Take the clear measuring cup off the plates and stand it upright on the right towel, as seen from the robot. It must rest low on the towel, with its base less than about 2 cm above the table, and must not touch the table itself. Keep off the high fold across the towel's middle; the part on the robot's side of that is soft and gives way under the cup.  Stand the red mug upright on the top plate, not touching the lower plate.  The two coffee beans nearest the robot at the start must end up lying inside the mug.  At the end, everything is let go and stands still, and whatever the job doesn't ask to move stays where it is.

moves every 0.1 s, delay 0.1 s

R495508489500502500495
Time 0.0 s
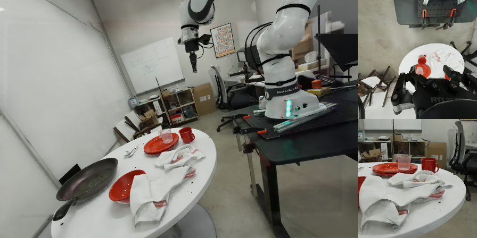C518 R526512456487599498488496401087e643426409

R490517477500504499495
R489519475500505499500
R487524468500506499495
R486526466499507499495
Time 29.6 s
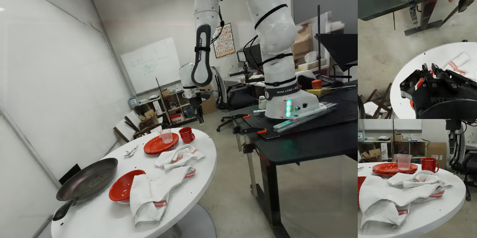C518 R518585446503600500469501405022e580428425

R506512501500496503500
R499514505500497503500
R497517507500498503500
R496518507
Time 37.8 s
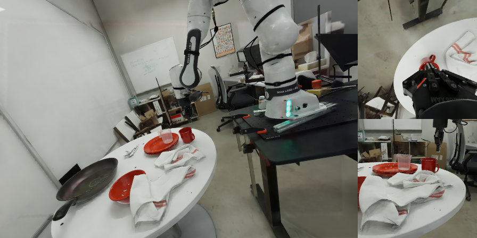C518 R497581455498600503460502408003e573432427

R476508500497503498497
R478507500497503498497
R480506499497502498497
R483507498497502498497
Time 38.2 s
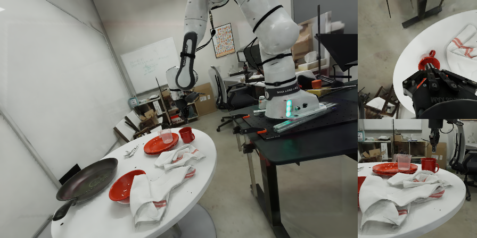C518 R492582456498600503458502409003e570434428

R484507498497502498497
R485507497497502498497
R485507498497502498497
R488506497497502498497
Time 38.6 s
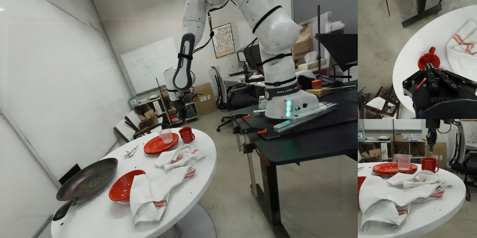C518 R489582457499600503458502409003e568435429

R491506496497502498497
R493506495497501498497
R494506494497501498497
R495506494497501498497
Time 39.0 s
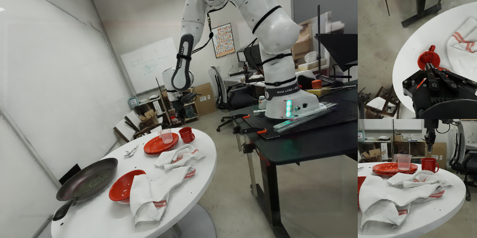C518 R488582457499600503457502410003e567435429

R495506494497501498497
R495506496
R496505497
R498503499
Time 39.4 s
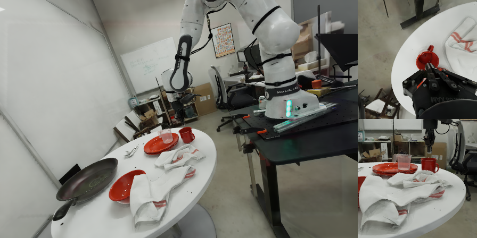C518 R487583456501600501456501410003e566436429

hold
hold
R501498501
R502498501
